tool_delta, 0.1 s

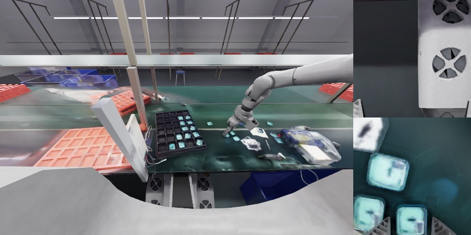R 367 543 489, -9 99 13, -83 0 -56, 44. L -264 806 54, 0 93 37, 100 0 -1, 118. Base. Camera 564, 0 63 78, 100 0 0

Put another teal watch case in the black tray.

R501501501500500500492 L500500500 B500500500
